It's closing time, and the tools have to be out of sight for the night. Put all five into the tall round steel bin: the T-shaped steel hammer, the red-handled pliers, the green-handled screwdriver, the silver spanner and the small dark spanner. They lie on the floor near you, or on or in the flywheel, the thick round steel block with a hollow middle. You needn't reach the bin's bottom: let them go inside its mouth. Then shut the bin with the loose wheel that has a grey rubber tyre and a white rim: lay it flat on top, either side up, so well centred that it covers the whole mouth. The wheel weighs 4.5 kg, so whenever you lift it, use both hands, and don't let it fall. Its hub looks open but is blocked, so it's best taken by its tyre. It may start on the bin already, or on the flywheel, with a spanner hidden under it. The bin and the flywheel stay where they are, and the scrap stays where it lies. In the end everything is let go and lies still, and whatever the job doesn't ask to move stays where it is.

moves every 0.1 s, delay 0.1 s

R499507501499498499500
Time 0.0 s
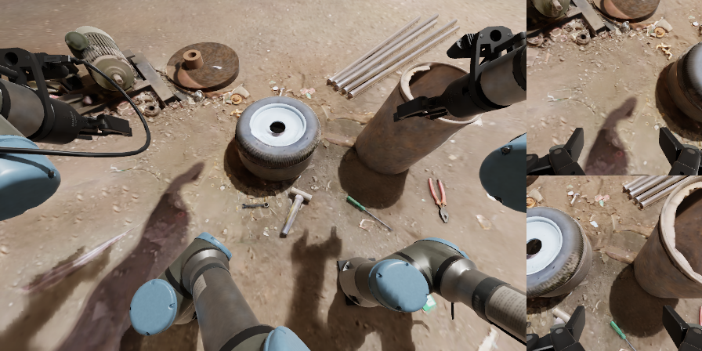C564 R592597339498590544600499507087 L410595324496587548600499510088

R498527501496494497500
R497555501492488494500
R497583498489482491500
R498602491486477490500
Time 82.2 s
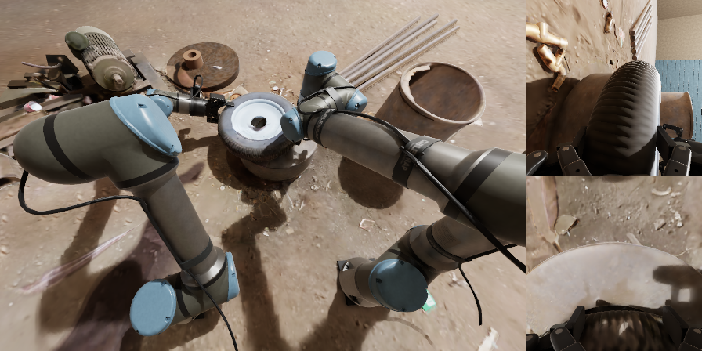C564 R535663374500600499465500406088 L466663409592536515535407506079

R485501505 L488499505
R485500506 L488499506
R485500505 L488499506
R485500505 L488499505
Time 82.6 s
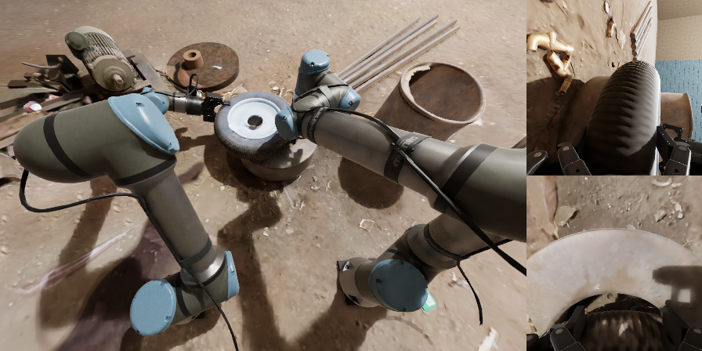C564 R531663376500600499465500407088 L462663411592536515535407506078

R485500505 L488500505
R485500506 L488500505
R485500505 L488500505
R484501505 L488499505
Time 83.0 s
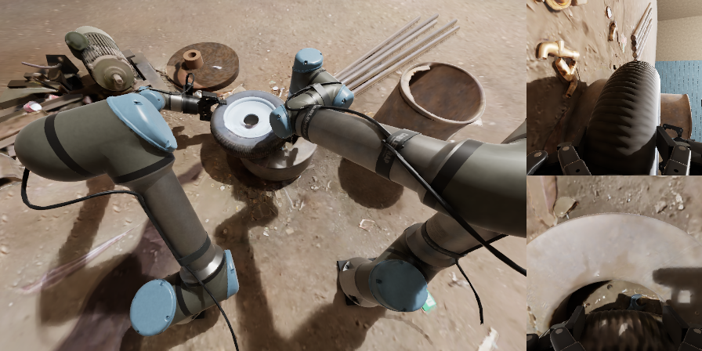C564 R527663377500600499465500406088 L458663412592535515535407506078

R484501505 L488499505
R485500506 L488499506
R500500500 L500500500
R500500500 L500500500
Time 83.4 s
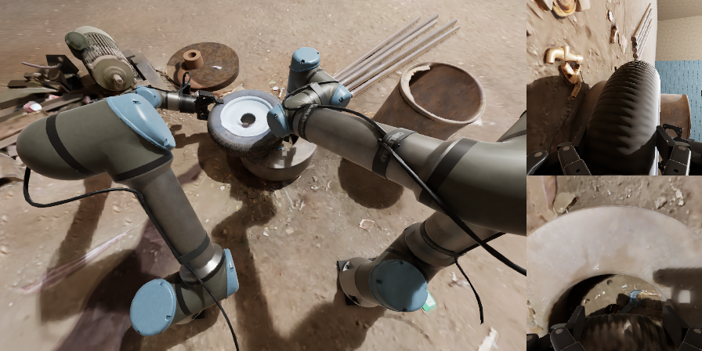C564 R524663378500600500465500406088 L454663414592535515535406506078

R511500495 L505500498
R508500496 L497499501
L495499501
L495499501
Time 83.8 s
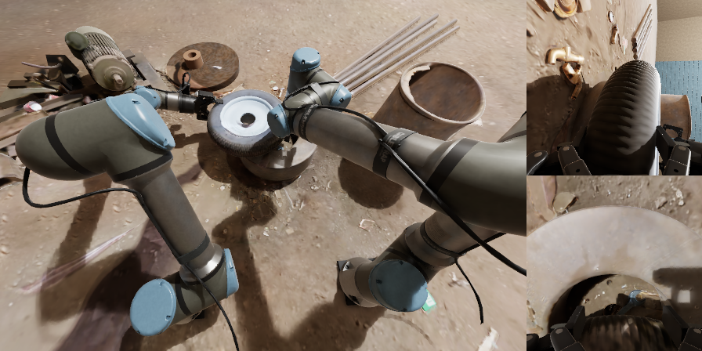C564 R526663378500600500465500406087 L454664413592535515535406506078

L496499502
L497499502
L497499502
L497499501
L497499501
R498501500 L497499501
R497502501 L497499501
R495503502 L496499502
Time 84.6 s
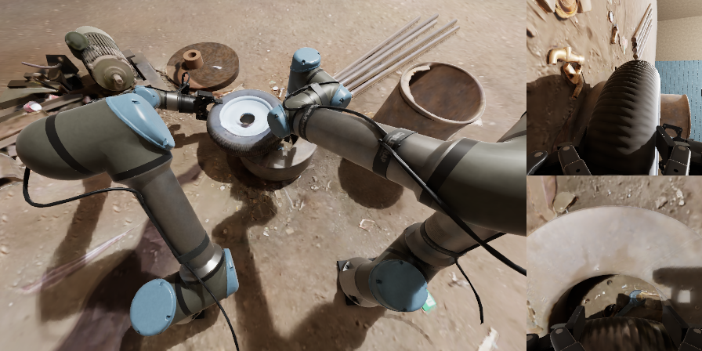C564 R526663378500600500465500406087 L454663413592535515535406506078

R494503502 L496499502
R493502502 L495499502
R493501502 L495499502
R493500503 L493499503
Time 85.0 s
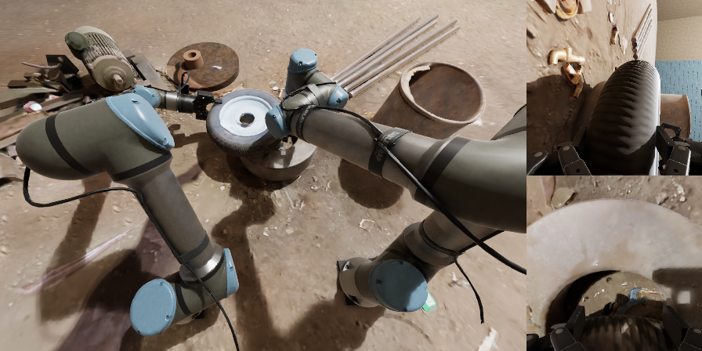C564 R524664378500600500465500406087 L453663414592535515535406506078

R494500502 L492499503
R494500502 L491499503
R493500502 L491499503
R492500503 L491499504
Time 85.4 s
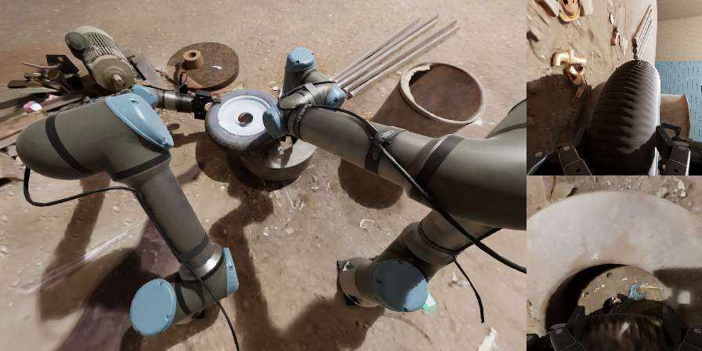C564 R522664379500600500465500406087 L451663414592535515535406506078

R492500503 L491499504
R493500503 L491500504
R493500502 L491500504
R493500502 L490500504
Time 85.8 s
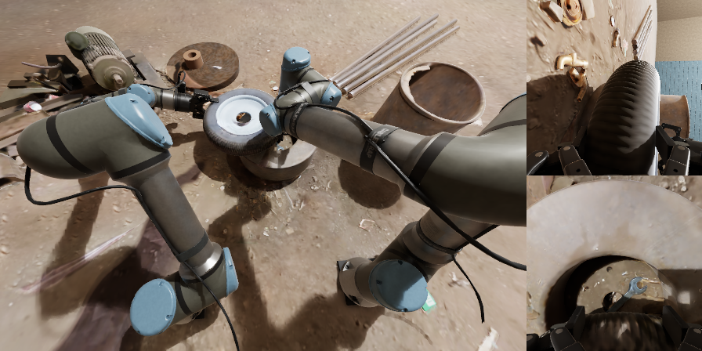C564 R519664380500600500465500406087 L449663415592535515535406506077

R492500502 L490499503
R492500503 L490499503
R492500503 L491499504
R493500503 L491499504
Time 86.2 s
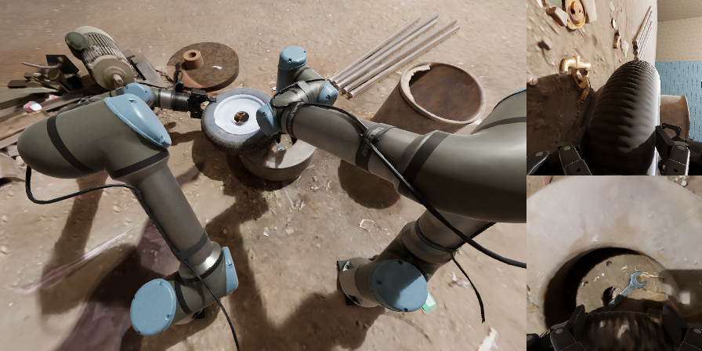C564 R517664381500600500465500406087 L446663416592535515535406506077

R493500502 L490499504
R493500502 L490499503
R492500502 L490499504
R492500503 L491499504
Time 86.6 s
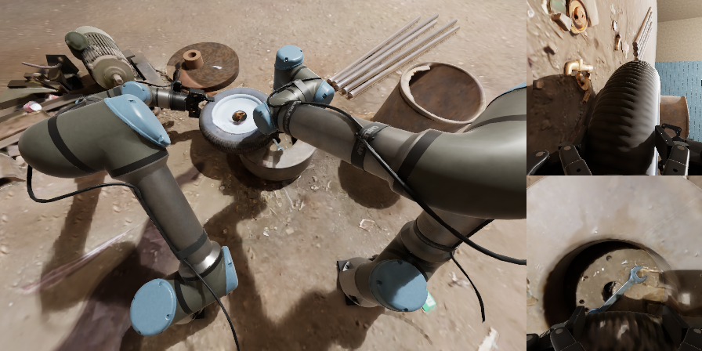C564 R515664382500600500465500406087 L444663417592535515535406506076

R492501503 L491499504
R492500503 L491499504
R492500502 L491499503
R492500502 L491500504
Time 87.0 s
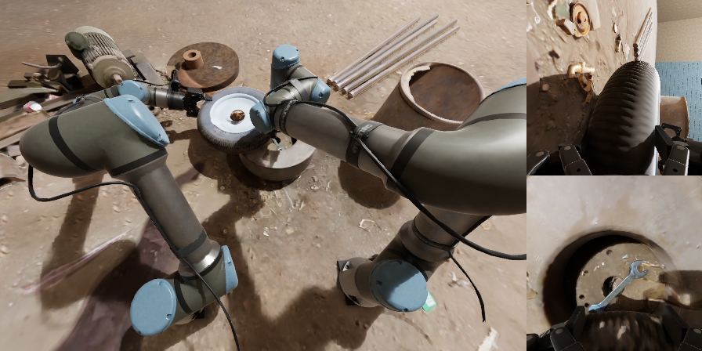C564 R512664383500600500465500406087 L442663418592535515535406506076

R492500502 L491500503
R492500503 L491499504
R492500503 L491499503
R492500503 L491499504
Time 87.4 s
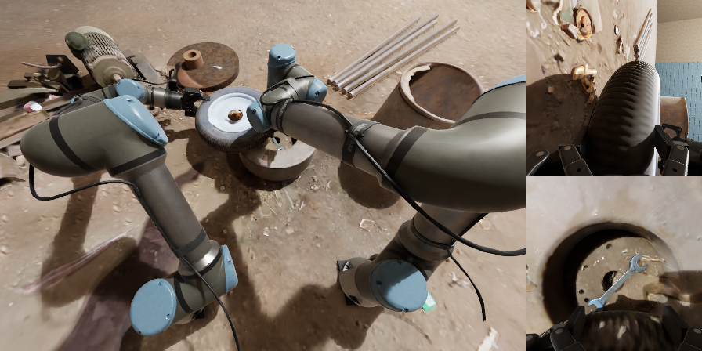C564 R510664384500600500465500406087 L439664419592535515535406506076

R492500502 L491500503
R491499502 L491500503
R491500502 L491500503
R491500503 L491499504
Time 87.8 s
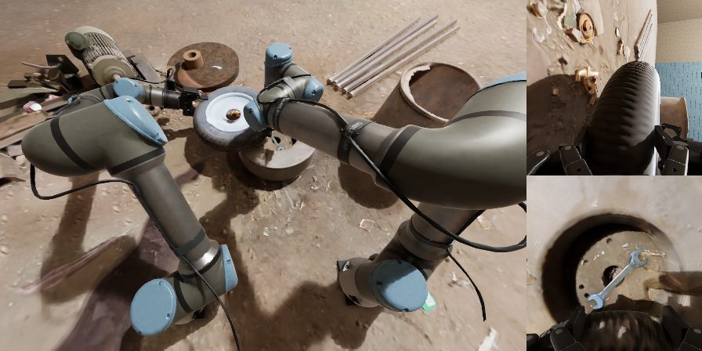C564 R508664385500600500465500406087 L437664420592535515535406506076

R492500502 L492499504
R494500501 L494499502
R494500501 L494500502
R494500502 L494500502
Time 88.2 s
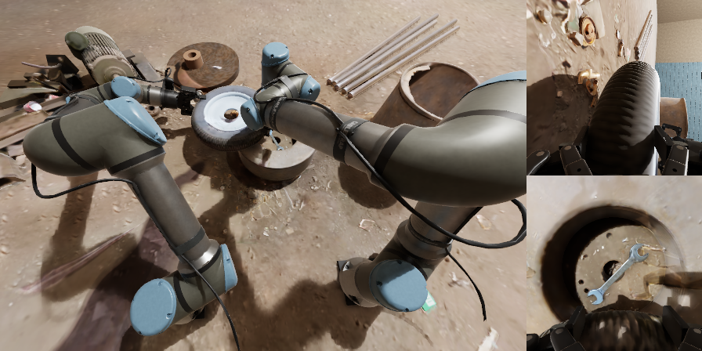C564 R506664385500600500465500406088 L435664421592535515535406506076

R493500502 L494500503
R494500501 L494500502
R494500501 L494500502
R494499501 L494500502
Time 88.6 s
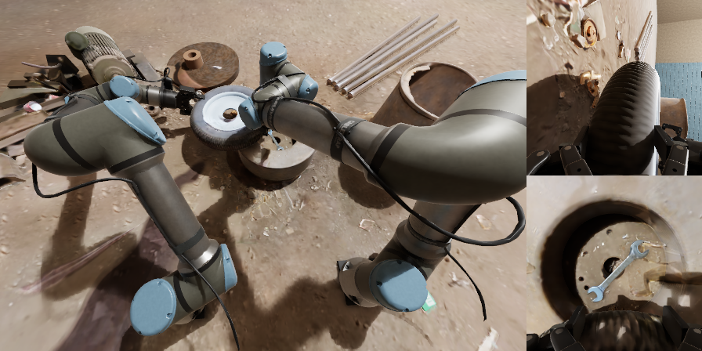C564 R504664386500600500465500406088 L433664421592535515535406506076

R495499501 L495500502
R495500501 L496500501
R495500501 L496500501
R495500501 L495500501
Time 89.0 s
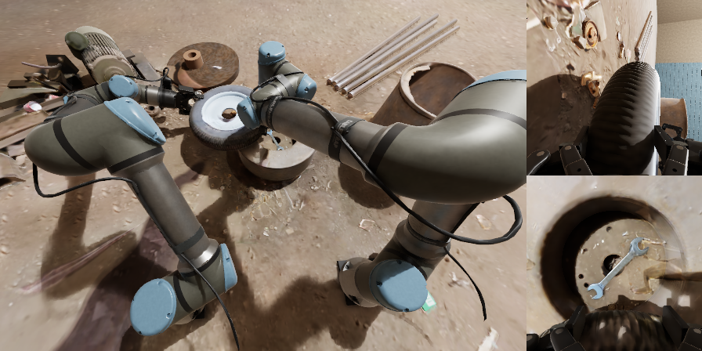C564 R503664386500600500465500406088 L432664422592535515535406506076

R495500501 L496500502
R495500501 L496500502
R496500501 L496500501
R496499500 L496500501
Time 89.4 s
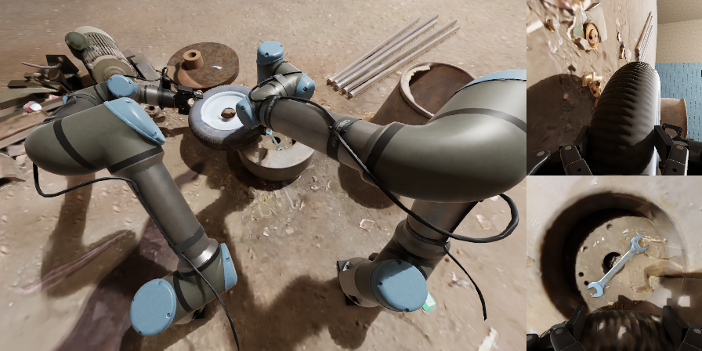C564 R502664387500600500465500406088 L431664422592535515535406506076

R496500500 L496500501
R495500501 L496500502
R495500501 L495500501
R495500501 L495500501
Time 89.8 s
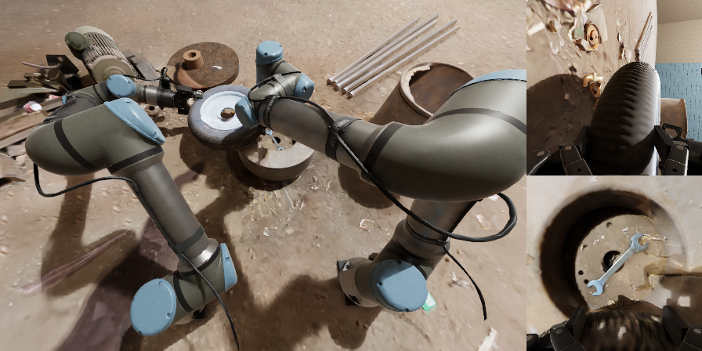C564 R502664387500600500465500406088 L430664422592535515535406506075

R496500500 L497500501
R497500500 L498500501
R497500500
R497500500
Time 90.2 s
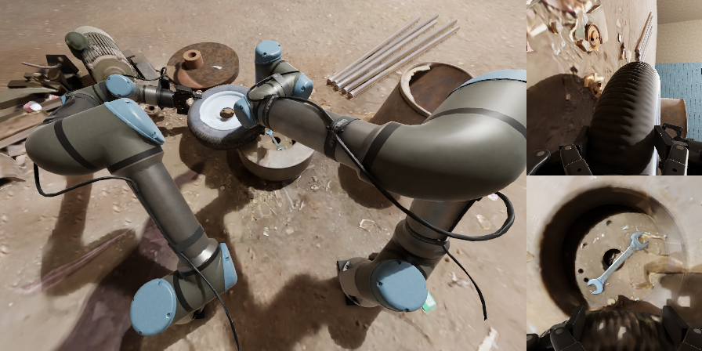C564 R501664387500600500465500406088 L430664422592535515535406506075

R497500500
R498500500
R498500500
R498500500
R498500500
R503496497500504500460
R509492494500508500460
R512490492500515500460
R513490493500519500464
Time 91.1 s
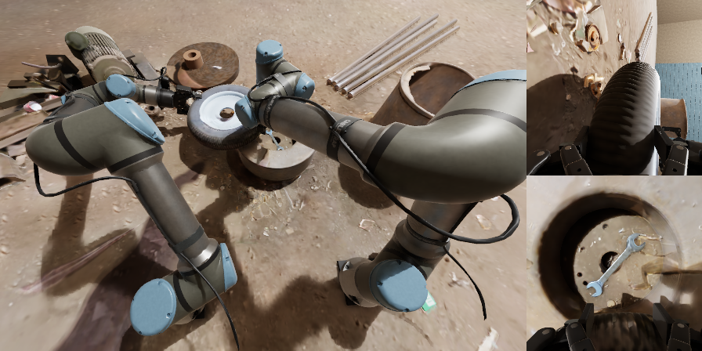C564 R502663386500600499459499409063 L430664423592535515535406506075

R511491494500522500478
R512490494500522500490
R511491494500522500500
R512491493500522499500
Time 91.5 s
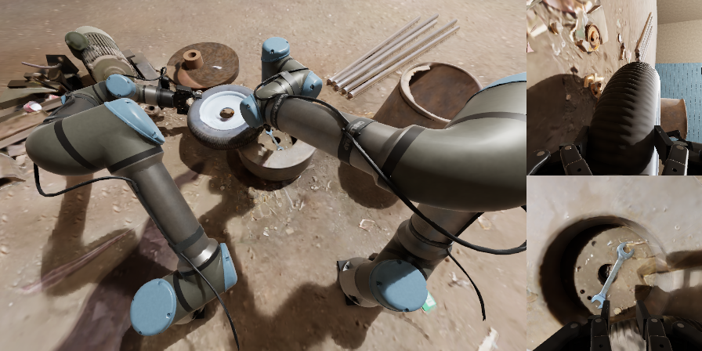C564 R507660384500600499437499423034 L430664423592535515535406506075

R511491493500522499500
R512490494500521500500
R511491494501521500500
R512491494501522500500
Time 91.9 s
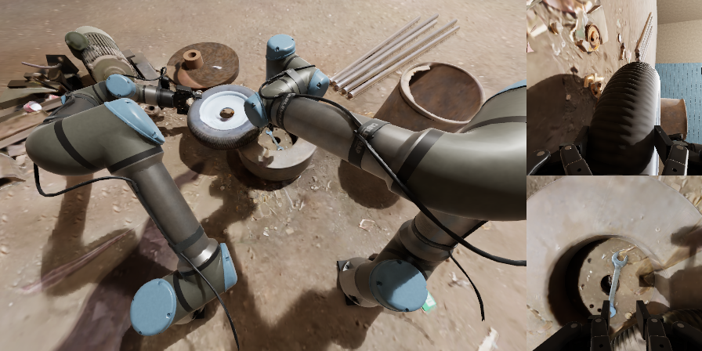C564 R511657382500600499418500442034 L430664423592535515535406506075

R507494495500514500500
R503496498500506500500
hold
hold
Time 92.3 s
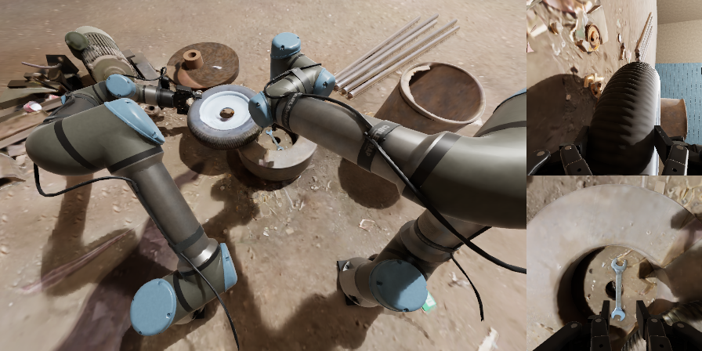C564 R513655380500600500410500455034 L430664423592535515535406506075

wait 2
R500505500
R501511500
R502517500
R502519499
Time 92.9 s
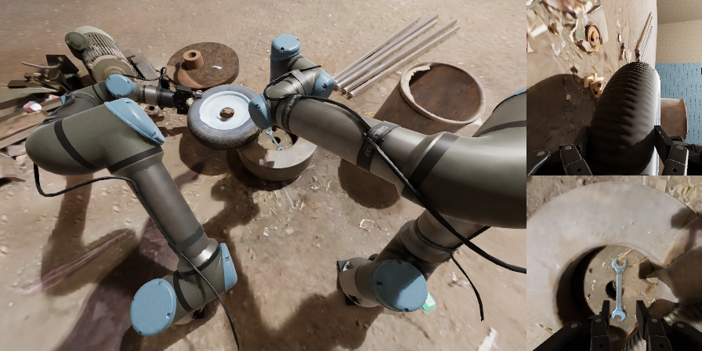C564 R513657380500600500410500455034 L430664423592535515535406506075

R503519500
R502513500
R501513500
R501514500
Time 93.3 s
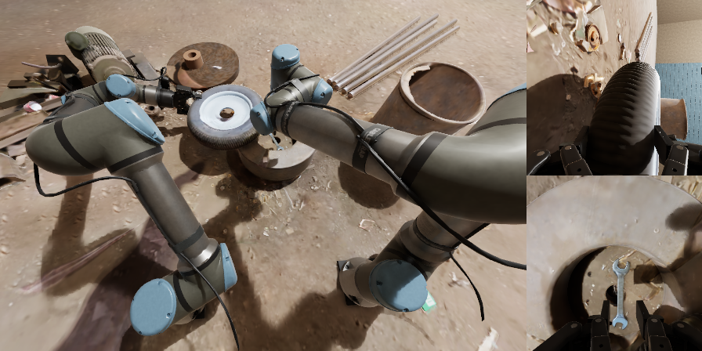C564 R514662380500600500410500455034 L430664423592535515535406506075

R501518500
R501518500
R501518500
R501517500
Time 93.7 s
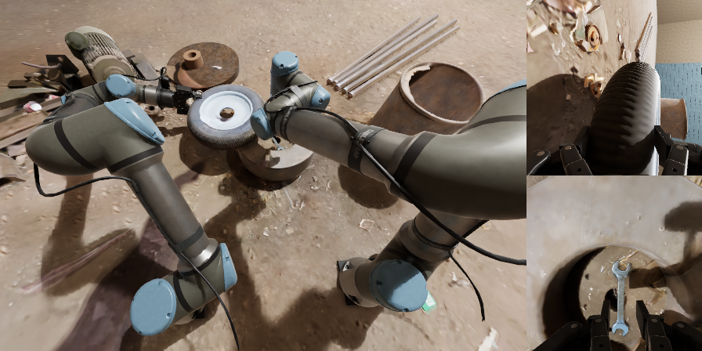C564 R514668380500600500410500455034 L430664423592535515535406506075

R500515500
R501510500
R501510500
R501510499
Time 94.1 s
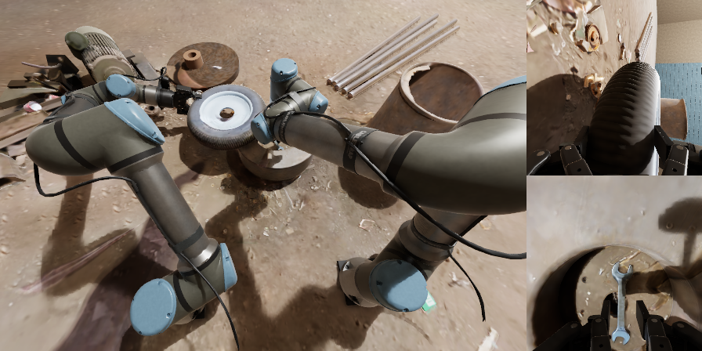C564 R514672380500600500410500455034 L430664423592535515535406506075

R501512500
R501510500
R500509500
R501509499
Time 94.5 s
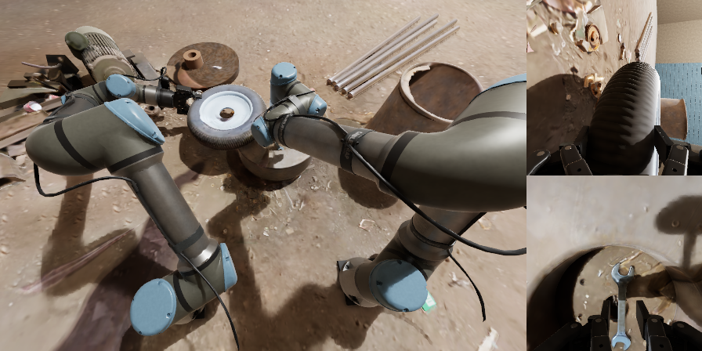C564 R514675380500600500410500455034 L430664423592535515535406506075

R501509500
R501508500
R500507500
R501506499
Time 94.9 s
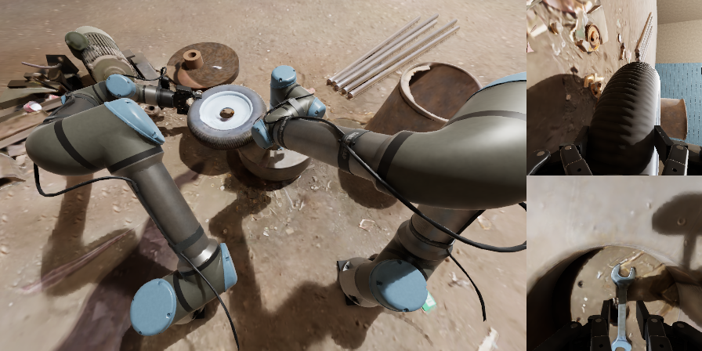C564 R514677380500600500410500455034 L430664423592535515535406506075

R501506500
R501506500
R500506500
R501505500
